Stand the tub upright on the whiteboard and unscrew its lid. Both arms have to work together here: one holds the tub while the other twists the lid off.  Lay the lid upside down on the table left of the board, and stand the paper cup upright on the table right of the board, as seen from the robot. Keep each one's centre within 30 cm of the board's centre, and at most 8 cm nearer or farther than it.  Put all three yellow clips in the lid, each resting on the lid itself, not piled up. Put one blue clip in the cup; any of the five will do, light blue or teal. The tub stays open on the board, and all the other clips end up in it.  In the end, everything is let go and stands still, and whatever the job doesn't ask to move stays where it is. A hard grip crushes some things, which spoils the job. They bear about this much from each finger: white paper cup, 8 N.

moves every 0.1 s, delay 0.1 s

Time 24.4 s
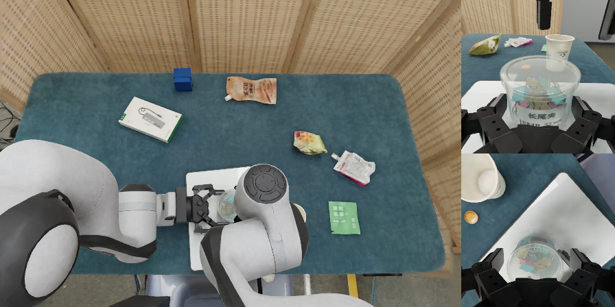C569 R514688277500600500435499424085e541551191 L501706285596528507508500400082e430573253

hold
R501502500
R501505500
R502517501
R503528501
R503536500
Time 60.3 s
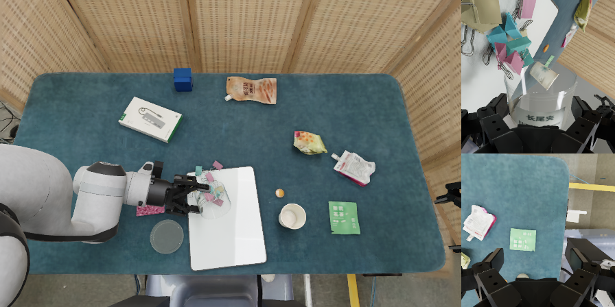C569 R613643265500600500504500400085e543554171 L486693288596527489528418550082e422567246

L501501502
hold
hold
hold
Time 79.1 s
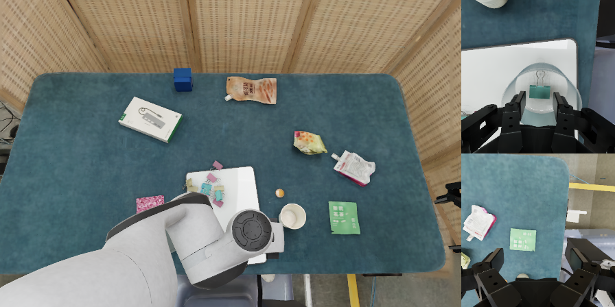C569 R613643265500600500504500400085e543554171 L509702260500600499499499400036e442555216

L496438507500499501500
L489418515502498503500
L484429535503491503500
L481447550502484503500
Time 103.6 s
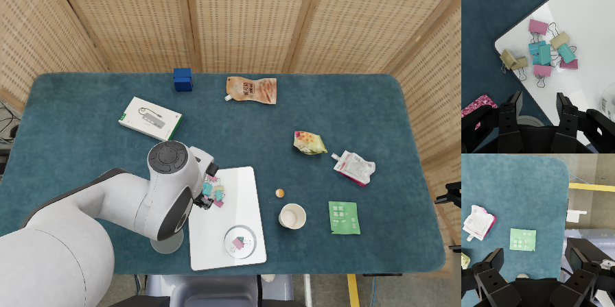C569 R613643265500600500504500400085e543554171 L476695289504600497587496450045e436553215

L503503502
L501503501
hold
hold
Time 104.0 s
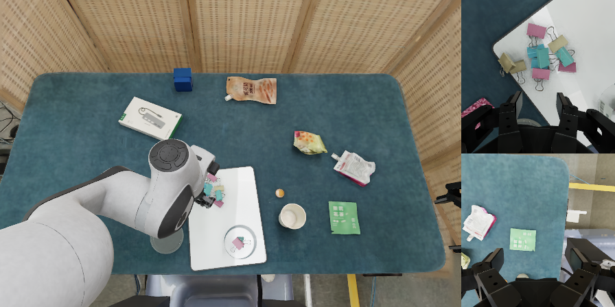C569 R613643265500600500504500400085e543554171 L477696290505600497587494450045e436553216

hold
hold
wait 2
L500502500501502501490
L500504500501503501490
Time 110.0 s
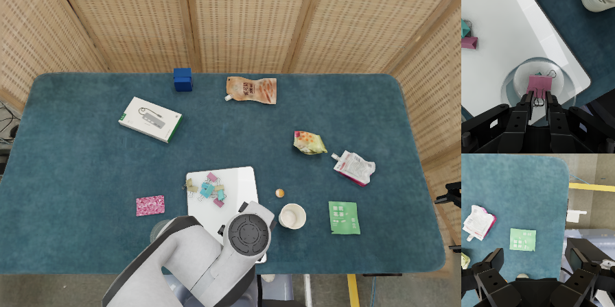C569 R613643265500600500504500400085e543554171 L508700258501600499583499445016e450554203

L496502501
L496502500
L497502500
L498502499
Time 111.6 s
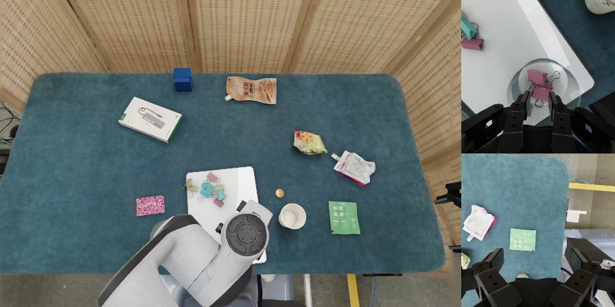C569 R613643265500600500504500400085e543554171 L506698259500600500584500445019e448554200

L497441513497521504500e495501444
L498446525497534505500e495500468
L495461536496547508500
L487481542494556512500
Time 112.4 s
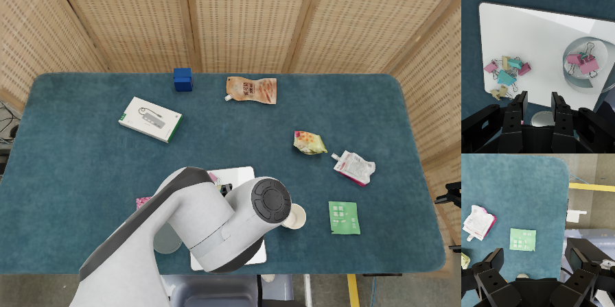C569 R613643265500600500504500400085e543554171 L496682281477597512506513401041e444553203

L494502541496554512500
L495502535499546510500
L498516525499532506500
L500530517499521503500
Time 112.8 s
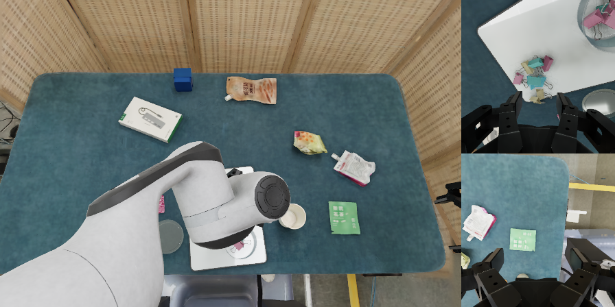C569 R613643265500600500504500400085e543554171 L493684292473593525457512411045e439554216

L502538509497511500500
L504542503495505498500
L506531501495501497500
L508517503496500498500e495511527
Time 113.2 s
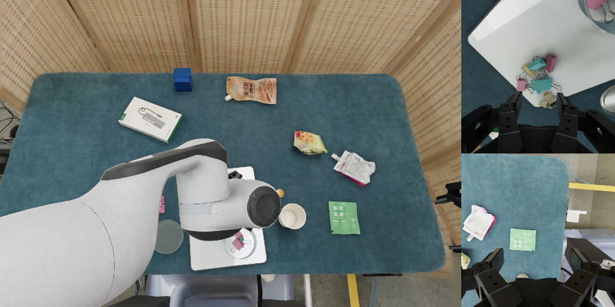C569 R613643265500600500504500400085e543554171 L492694293474593527448510415045e435557227

L508505506
L507498509
L506495509
L504495508
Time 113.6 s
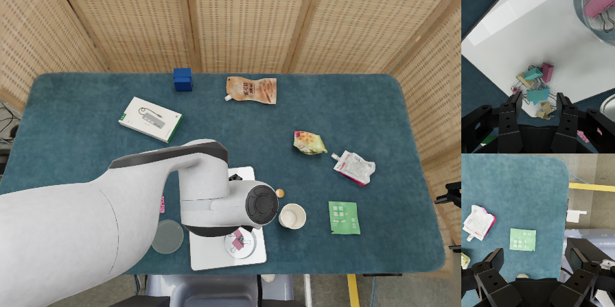C569 R613643265500600500504500400085e543554171 L493697292475593525448509415045e435559232

L502497506
L500499504
hold
hold
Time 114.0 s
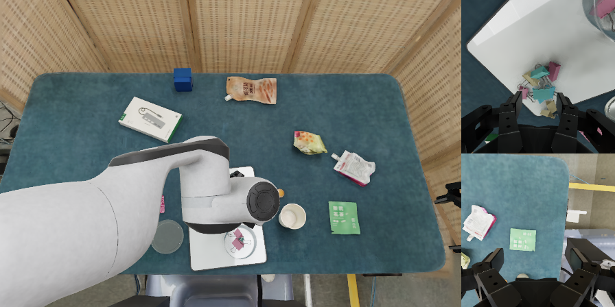C569 R613643265500600500504500400085e543554171 L494695294476593526448510415045e435559232

hold
hold
hold
hold
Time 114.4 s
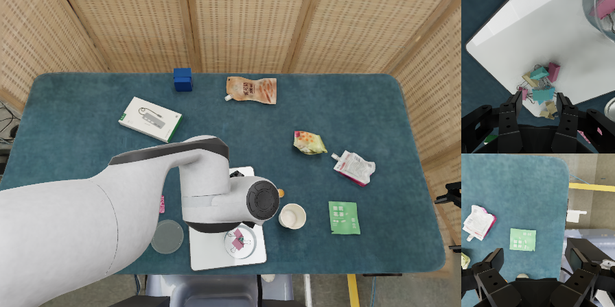C569 R613643265500600500504500400085e543554171 L494696294476594525448509415045e434559232

hold
hold
hold
hold
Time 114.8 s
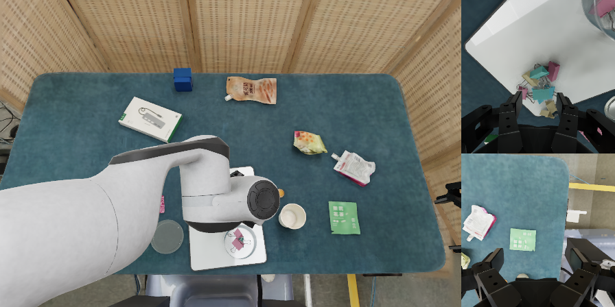C569 R613643265500600500504500400085e543554171 L494696294475593525448509415045e434559233

L498501500499500497509
L496502501498500495509
L490505505495501489506
L484509509492503482500
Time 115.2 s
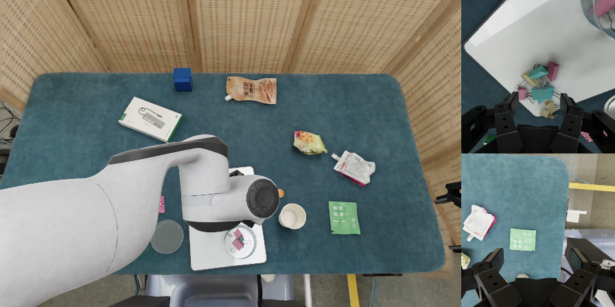C569 R613643265500600500504500400085e543554171 L494696295477595523448508415054e433559233

L478512511490503478500
L474514511489503476500
L481516507491503480500
L491519502493502483500
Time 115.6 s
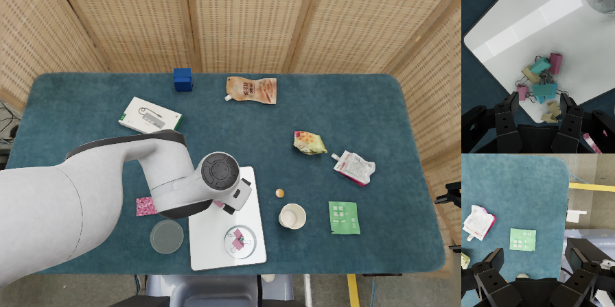C569 R613643265500600500504500400085e543554171 L485700300496599513447509416054e426560235

L502521498496502488500
L509522496498501491500
L509519497500501494500
L509515500501501496500
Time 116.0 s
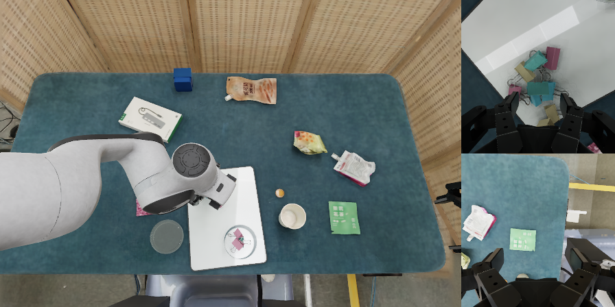C569 R613643265500600500504500400085e543554171 L484706299503600508446508416054e420563241

L509508502502499497500
L508503503503499497500
L507500503503498497500
L505499503503498497500
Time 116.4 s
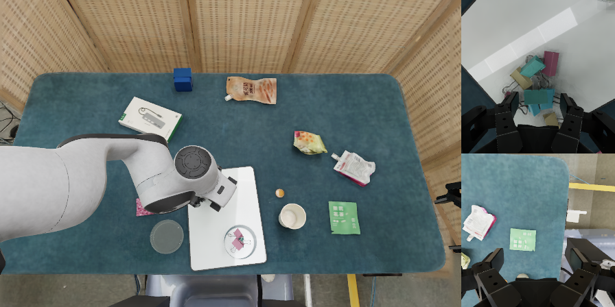C569 R613643265500600500504500400085e543554171 L485708299503600507445508417054e420565244

L504499503503498497460
L504499503503498497460
L503499501502498497460
L502499500501499498460
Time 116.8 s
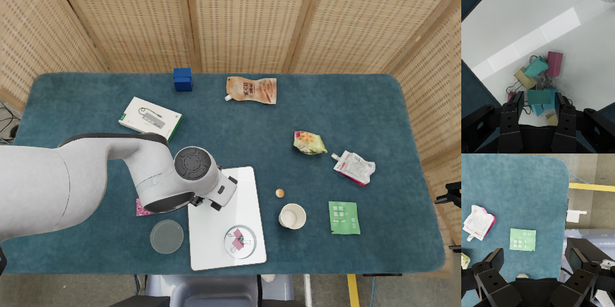C569 R613643265500600500504500400085e543554171 L486708300505599510447511416031e420565244

L501500498500500499469
L500501497500500499470
L499501497500500500470
L499500498500500500470
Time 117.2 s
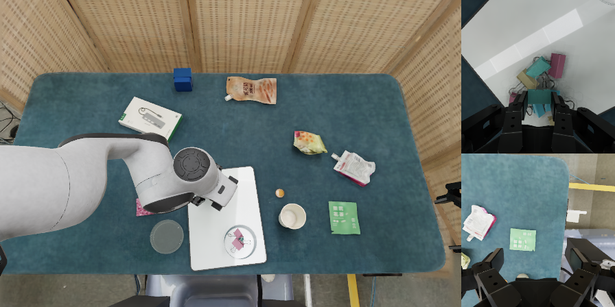C569 R613643265500600500504500400085e543554171 L486708300506599510447512416030e420566244

L498500498
L498500499
L498500499
L498500499
L498500499
L498500499
L498500499
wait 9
L500483500
L501466500
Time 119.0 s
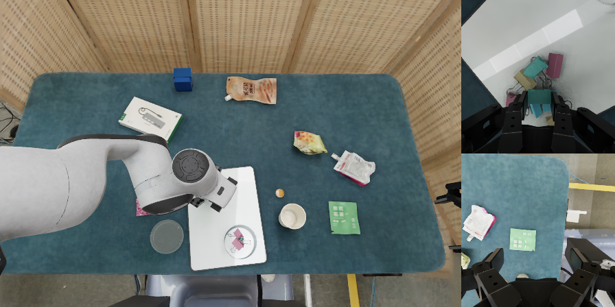C569 R613643265500600500504500400085e543554171 L486708299506599510447512416030e420564242

L506448492
L505450487500501503490
L504454483500502505490
L502463479500502507490
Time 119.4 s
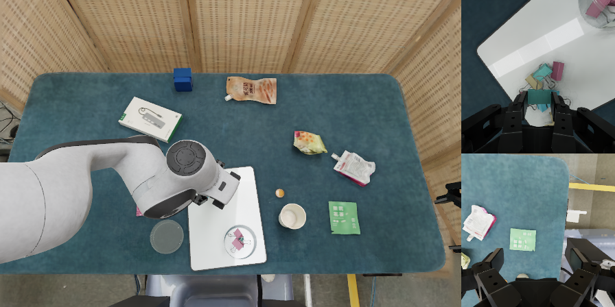C569 R613643265500600500504500400085e543554171 L490694297510599509449513415030e419559232

L501473481499502506490
L513481461497501506490
L528486441495501505490
L542489423493500505490
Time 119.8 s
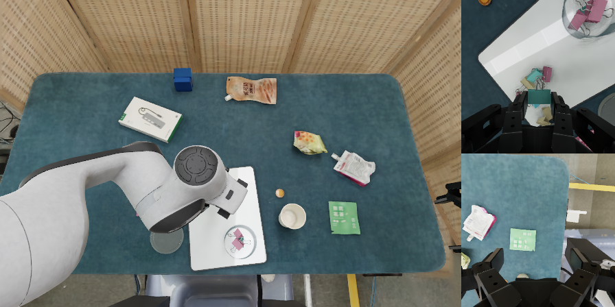C569 R613643265500600500504500400085e543554171 L492687288504600508447509416030e421555222

L549491415493500504490
L543493427494499503490
L534493441494499502490
L521494464495498501490
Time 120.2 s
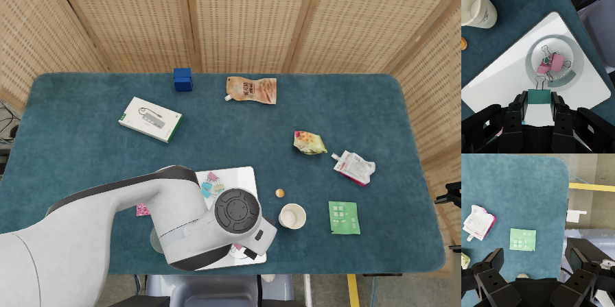C569 R613643265500600500504500400085e543554171 L505687265500600504445503417030e422554219

L512494481496498500490
L506504491497498500490
L504514494497498500490
L505528495
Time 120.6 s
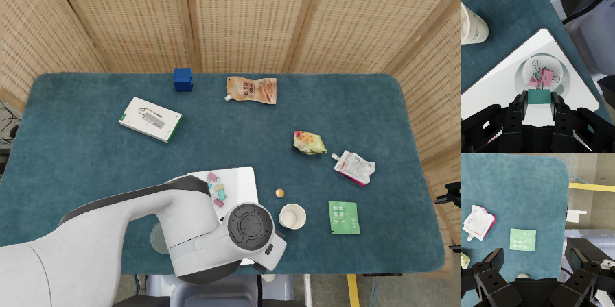C569 R613643265500600500504500400085e543554171 L506688261500600501447501415030e426553218

L506539498
L506538502
L506533508506502502490e600509433
L505524513509503503490e579510444
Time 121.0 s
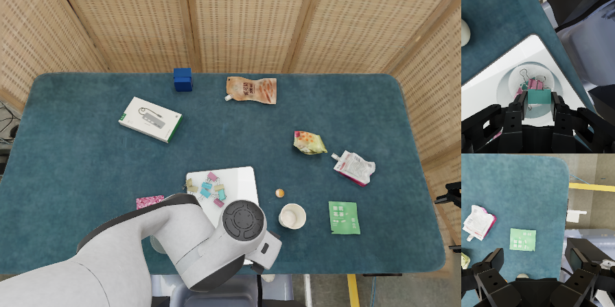C569 R613643265500600500504500400085e543554171 L507697258503600493449495414030e439554212

L502517512508503504490
L503508510506503503490
L507500508503502500490
L511496505
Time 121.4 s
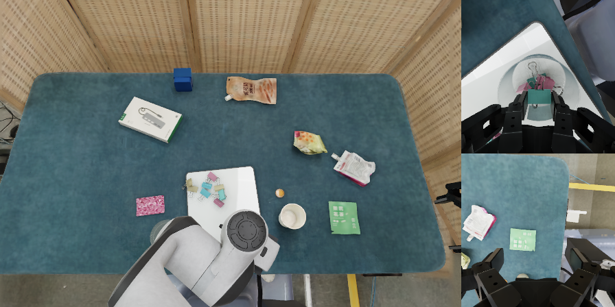C569 R613643265500600500504500400085e543554171 L505702260498600500448499415030e453555203

L511496503500502498490
L510497501
L507498500
L504499499
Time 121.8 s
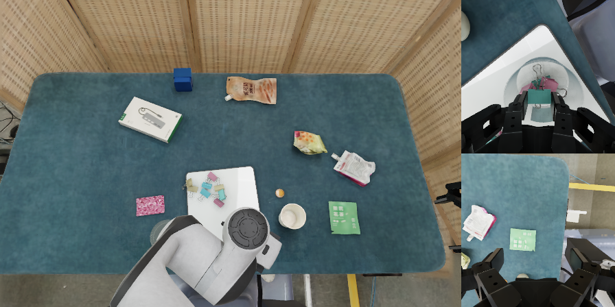C569 R613643265500600500504500400085e543554171 L508701261500600500447500415030e454555202

hold
hold
L499501499
hold
hold
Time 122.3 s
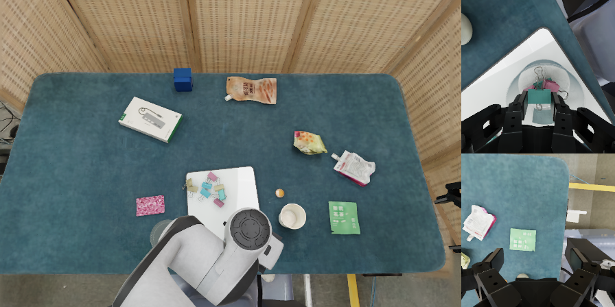C569 R613643265500600500504500400085e543554171 L508701261500600501446500416030e454556202

hold
hold
hold
L500499499499500500514
L500499499499500500507
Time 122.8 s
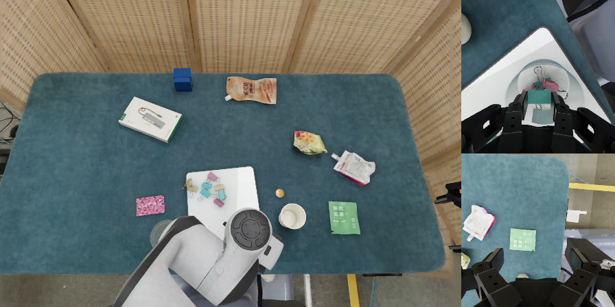C569 R613643265500600500504500400085e543554171 L508701261499600500446500416030e455556202

L500498499500500500507
L500497500
L499489500
L499482499
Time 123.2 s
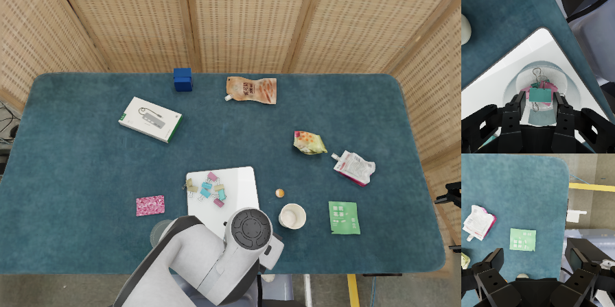C569 R613643265500600500504500400085e543554171 L508701261499600501446500416036e452555203

L500470498
L502464492496498497500
L501454494494497495500e390500565
L501442502495496492500
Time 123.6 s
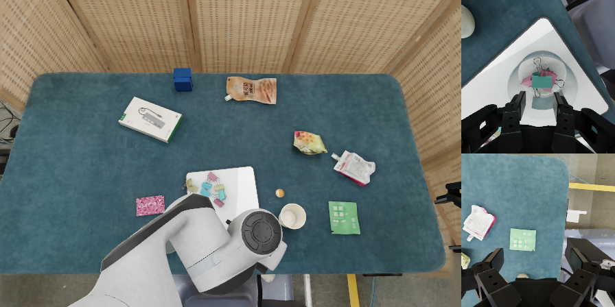C569 R613643265500600500504500400085e543554171 L506694263492600504444499417036e439554211

L500439509496496491500
L497443511497497492500
L497460505498498494500
L498476500500498496500
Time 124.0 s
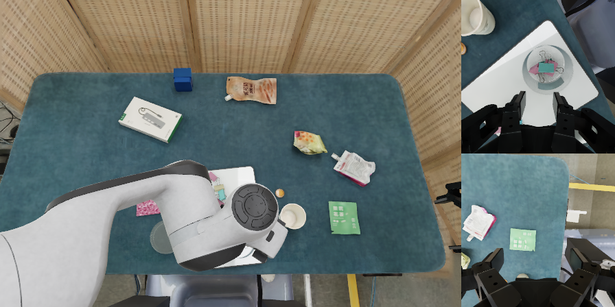C569 R613643265500600500504500400085e543554171 L505678268498600500446498416036e418554220

L500489495
L501496494
L501499494
L500500495
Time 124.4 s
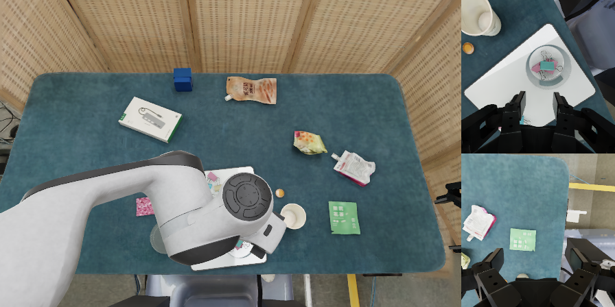C569 R613643265500600500504500400085e543554171 L505675268499600499446499416036e412556221

L500500496
L500500496
L500500496
L500500497
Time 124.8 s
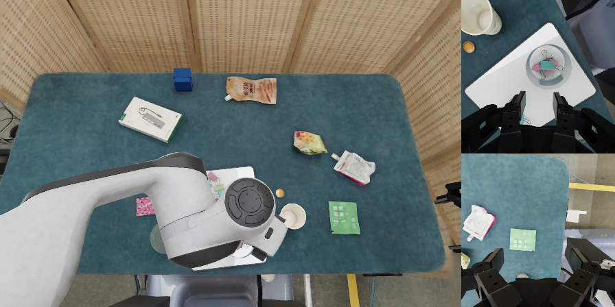C569 R613643265500600500504500400085e543554171 L505675267499600501447500415036e411556221

L500500498
hold
hold
hold
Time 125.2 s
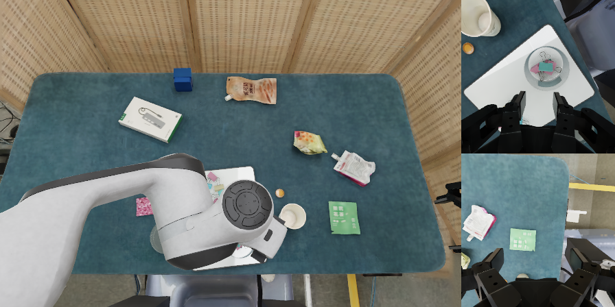C569 R613643265500600500504500400085e543554171 L505675266500600500447500415036e410556222

hold
hold
L499501504500500500517
L499502506500500500517
L495506520500500500513
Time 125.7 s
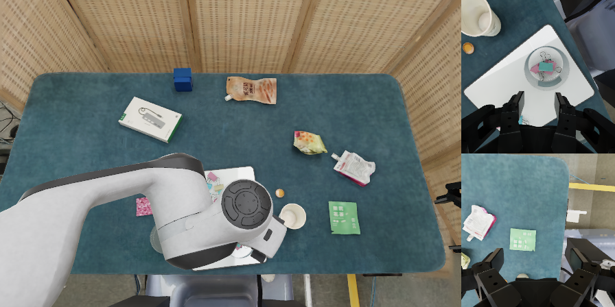C569 R613643265500600500504500400085e543554171 L504675267500600500447500415049e410556222

L492510532500499500500
L488514550
L488517562501499500500
L490518567501495500500
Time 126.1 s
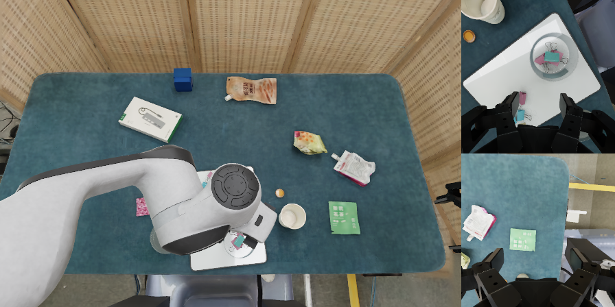C569 R613643265500600500504500400085e543554171 L499679276500600498450499414053e413556224

L492517565502493501500
L497509551504495502500
L501505545505487502500
L503503541505478501500
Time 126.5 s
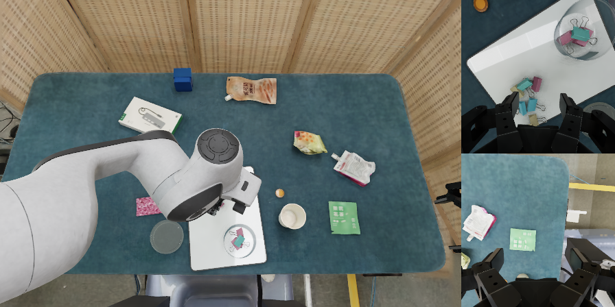C569 R613643265500600500504500400085e543554171 L495686290499600496458496409053e422557228

L503506539504466500500
L502508537503459499500
L502510535502456499500
L504512534501455498500
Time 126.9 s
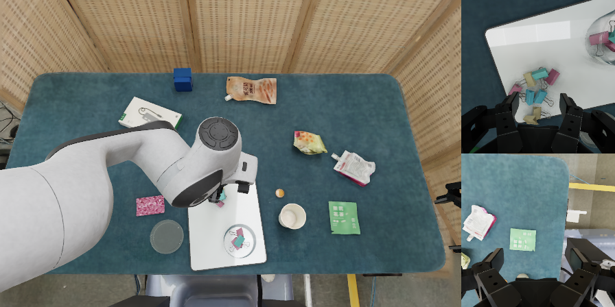C569 R613643265500600500504500400085e543554171 L492689299497600498495498400053e426558232

L506513534501454497500
L507514535501453497500
L507514536501453497500
L507513536502454497500e509515524
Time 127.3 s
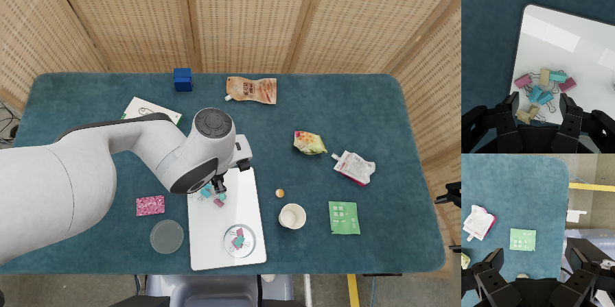C569 R613643265500600500504500400085e543554171 L490695306498600496542497409053e427562239

L508511534502459497500e510513520
L509508532502464497500
L511503526502475497500
L512498521503483497500
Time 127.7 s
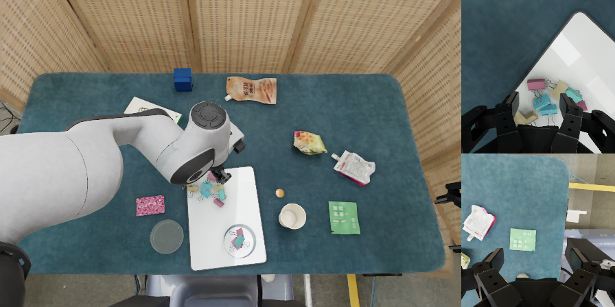C569 R613643265500600500504500400085e543554171 L489700311499600496572498431053e428565244

L512495517503491497500
L512493515503495497500
L512492514503497497500
L511492514503498497500
